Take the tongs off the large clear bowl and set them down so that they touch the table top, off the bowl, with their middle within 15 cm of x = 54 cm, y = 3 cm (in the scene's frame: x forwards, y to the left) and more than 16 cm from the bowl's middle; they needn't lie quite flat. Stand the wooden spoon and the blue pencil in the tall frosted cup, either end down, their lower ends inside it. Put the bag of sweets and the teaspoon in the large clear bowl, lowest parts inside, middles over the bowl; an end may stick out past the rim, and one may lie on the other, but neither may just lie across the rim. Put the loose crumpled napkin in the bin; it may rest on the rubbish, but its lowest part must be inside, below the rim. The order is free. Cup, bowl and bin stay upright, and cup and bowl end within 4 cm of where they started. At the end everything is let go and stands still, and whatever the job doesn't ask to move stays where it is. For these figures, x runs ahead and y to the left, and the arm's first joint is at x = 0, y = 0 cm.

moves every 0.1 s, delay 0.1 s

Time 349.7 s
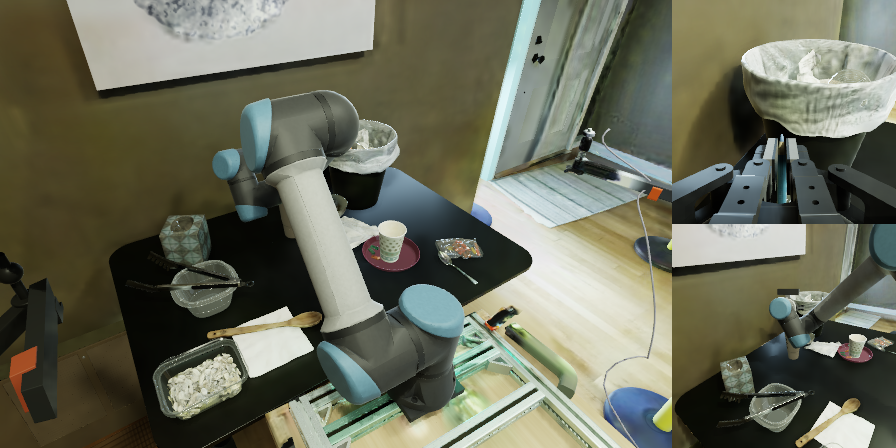C535 R466637543552529580584500446006

R500517498
R499518499
R499518499
R499518498
R500517498
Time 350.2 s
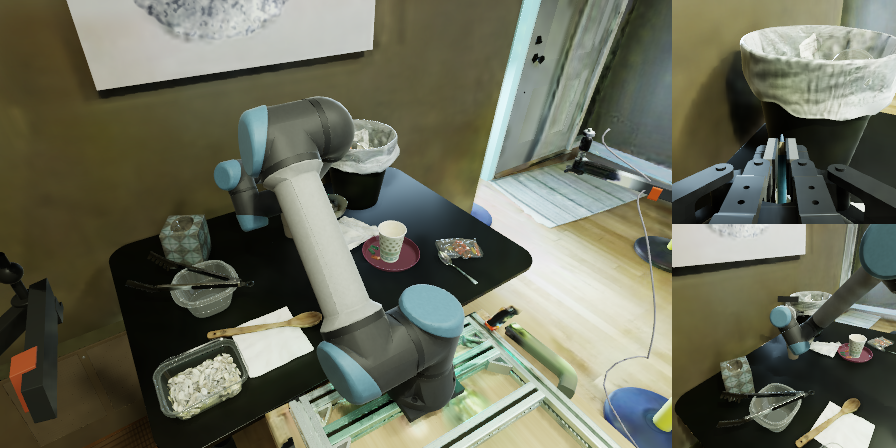C535 R466644543552529580584499446006

R500517498
R500517499
R499517499
R499517499
R499517498
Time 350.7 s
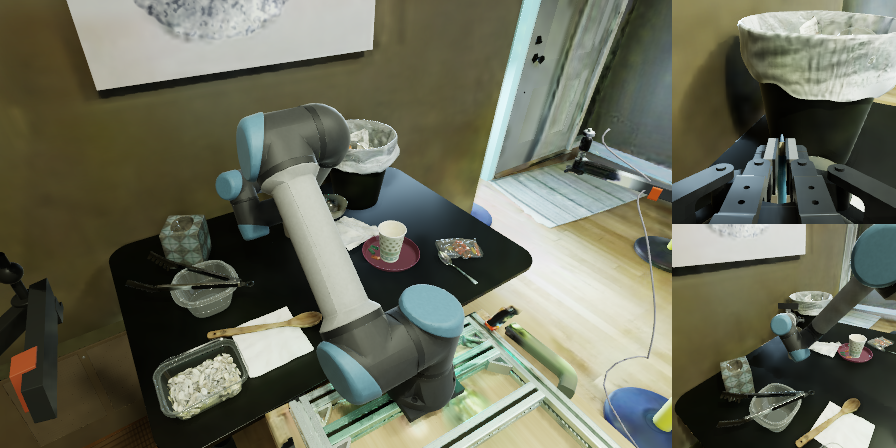C535 R466651542552529580584499446006

R500517499
R499516499
R499516499
R499516499
R500514499
